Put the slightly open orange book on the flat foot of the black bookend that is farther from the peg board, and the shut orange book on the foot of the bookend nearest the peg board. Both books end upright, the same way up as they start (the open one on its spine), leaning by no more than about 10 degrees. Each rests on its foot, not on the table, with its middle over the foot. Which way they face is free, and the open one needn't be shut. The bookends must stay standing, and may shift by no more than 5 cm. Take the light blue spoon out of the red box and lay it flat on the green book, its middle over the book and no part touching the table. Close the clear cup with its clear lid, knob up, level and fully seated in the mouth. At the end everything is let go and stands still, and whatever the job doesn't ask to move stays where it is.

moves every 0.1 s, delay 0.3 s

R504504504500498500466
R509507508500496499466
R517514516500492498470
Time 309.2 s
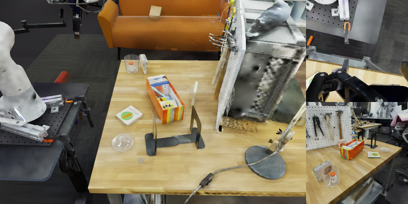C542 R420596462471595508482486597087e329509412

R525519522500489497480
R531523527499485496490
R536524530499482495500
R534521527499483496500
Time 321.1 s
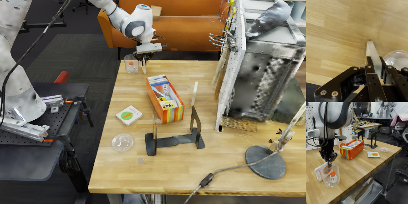C542 R487667520497599513404501474014e418535444

R494474495
R494486494
R494495495
R494500495
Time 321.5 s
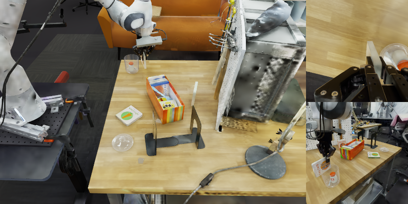C542 R488657520498599513404502474014e415532443

R495500496
R497499497
R499498499
R499498500
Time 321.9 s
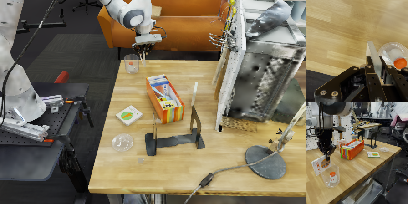C542 R487656519497599513403501474014e414530442

R500498501
hold
hold
hold
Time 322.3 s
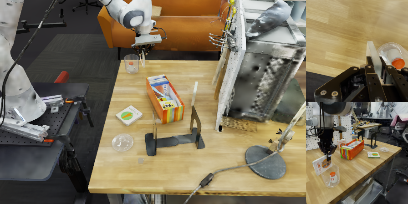C542 R486656519496599513403500474014e414530441

hold
hold
R501493499
R501486499
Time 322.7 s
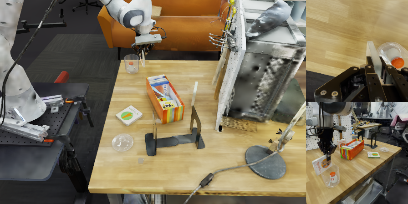C542 R486656519496599513403500474014e414530441

R502473495500499500490
R503463492
R505454481500498500490
R508449471
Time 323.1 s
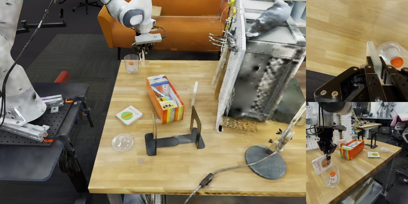C542 R486653519496599513404500473014e413528440

R509456462
R510466457500498500490
R508475455
R504487468
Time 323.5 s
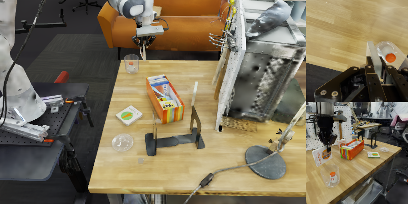C542 R488641514496599513404499472014e409524437

R505492468500499500490
R506495466500498499490
R508495460
R507495467
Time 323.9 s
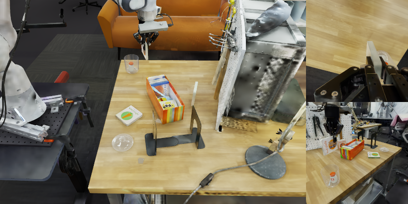C542 R492633501495599513404499470014e405519432

R508496464500499500490
R509498462500498500490
R511499457
R509500466
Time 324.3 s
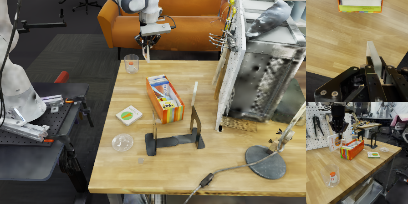C542 R494632491495599513405499469014e403517428

R510501464500499499490
R510502463500498499490
R511502457
R509502466
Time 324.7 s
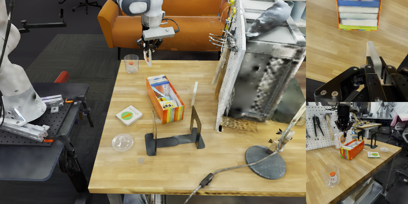C542 R497632480494599513406499467014e403516425

R510502463500499499490
R511502462500498499490
R512502457
R510502466
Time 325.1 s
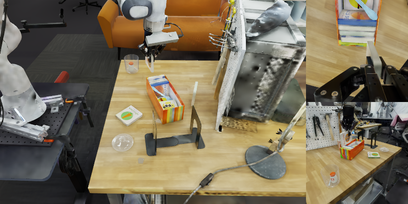C542 R500632469494599513406499465014e403516422

R510502465500498500490
R511503464
R513503459500498500490
R513503467
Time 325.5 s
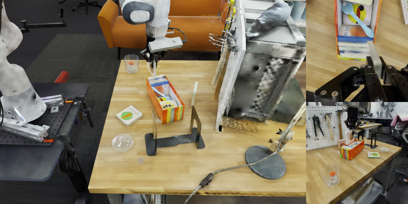C542 R503633456494599513407499463014e403516419

R515503465500498499490
R517504464
R519505459500498500490
R517504468
